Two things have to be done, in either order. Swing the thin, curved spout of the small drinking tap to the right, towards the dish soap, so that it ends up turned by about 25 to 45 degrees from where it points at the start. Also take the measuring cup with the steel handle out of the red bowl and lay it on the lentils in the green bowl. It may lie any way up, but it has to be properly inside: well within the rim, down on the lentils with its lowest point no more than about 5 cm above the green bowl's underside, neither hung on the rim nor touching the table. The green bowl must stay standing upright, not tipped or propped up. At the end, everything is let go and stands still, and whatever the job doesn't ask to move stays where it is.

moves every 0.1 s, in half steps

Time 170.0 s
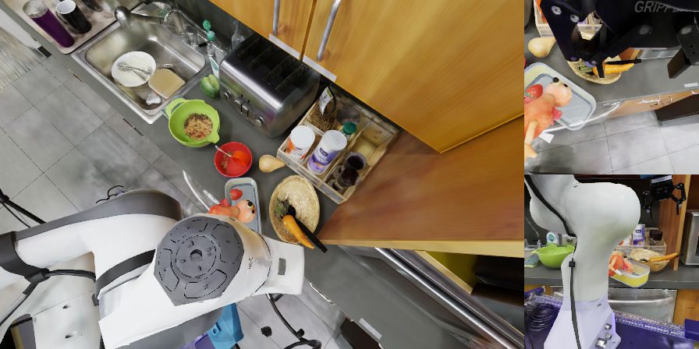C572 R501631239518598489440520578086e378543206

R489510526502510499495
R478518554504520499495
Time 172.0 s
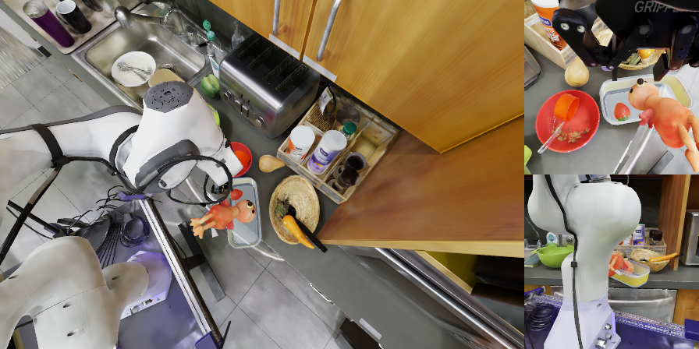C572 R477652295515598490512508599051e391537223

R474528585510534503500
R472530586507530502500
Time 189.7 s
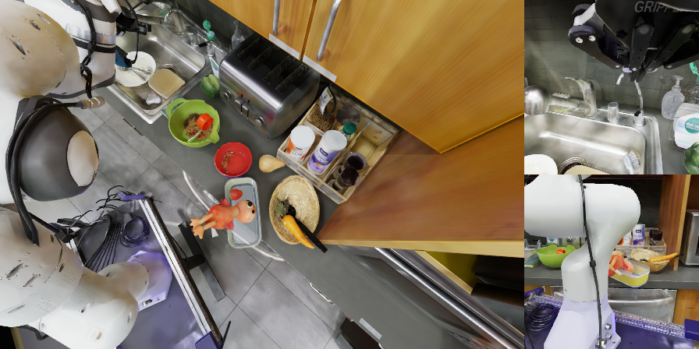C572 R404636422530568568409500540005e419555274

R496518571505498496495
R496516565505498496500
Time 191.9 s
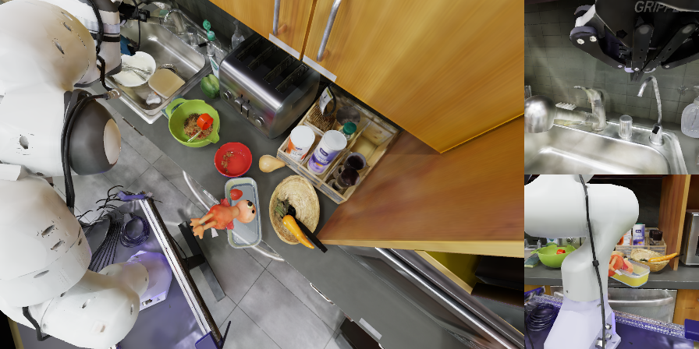C572 R401636438530562573407500538000e418566286

R501498494
R501500494
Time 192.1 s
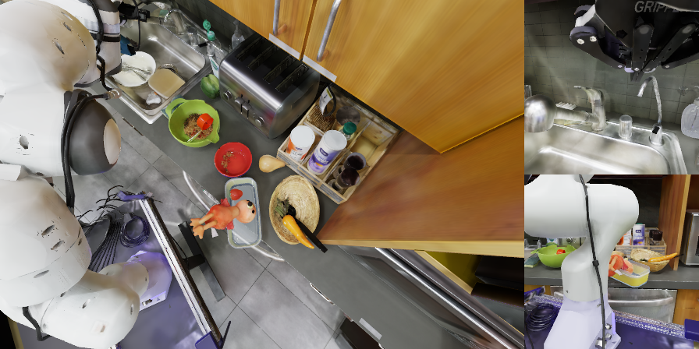C572 R401636438530562573407501538000e418566286

R501500494
R501500494
R501500494
R512512519
R521524544
R526530561
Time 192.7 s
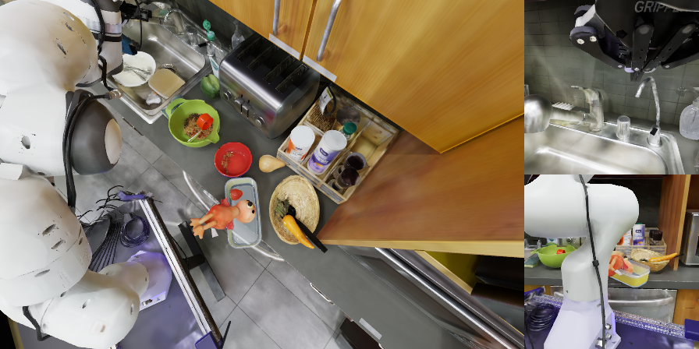C572 R403637439531561573407502538000e418567286

R527542580
R525552594
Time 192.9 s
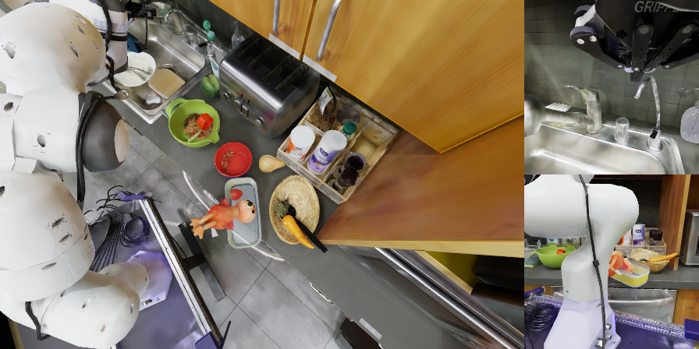C572 R405638443531561573407503538000e418571289

R521552592499500506500
R529554588500500507500
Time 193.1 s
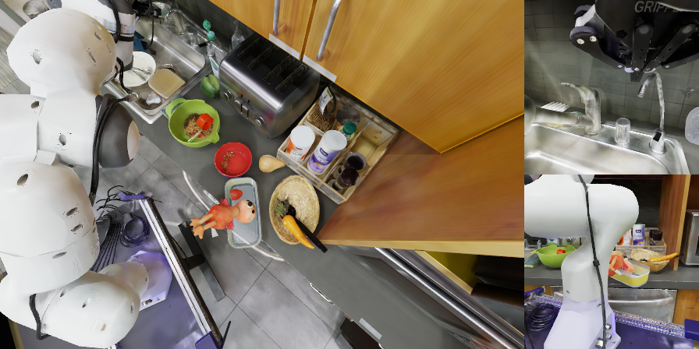C572 R407641447531561572407503537000e419575292

R535554584500500507500
R538542544502500506500
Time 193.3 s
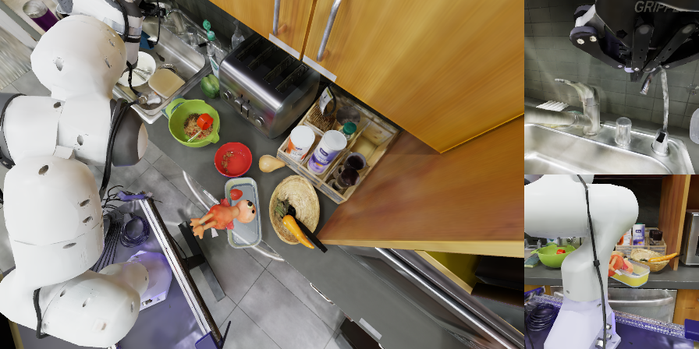C572 R410645453531562572407503538000e419582296

R535528506
R529514476
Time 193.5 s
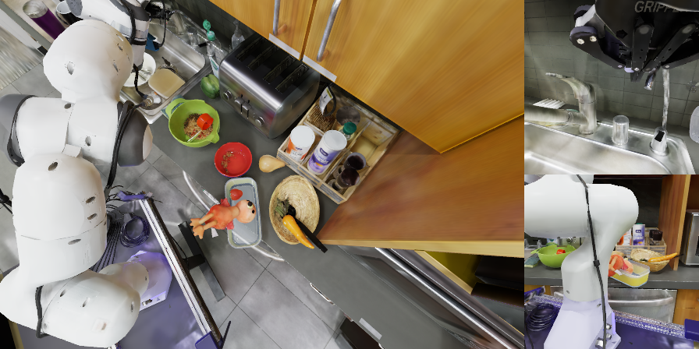C572 R413647454531562572407503538000e419584297

R528504454502500506500
R524500455
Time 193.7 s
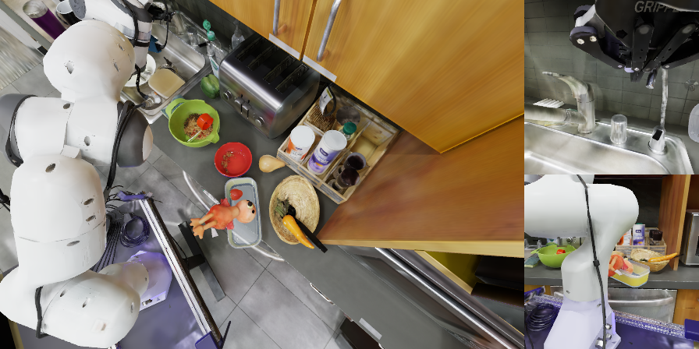C572 R414648452531562572407502537000e420583296

R528498447
R529498446
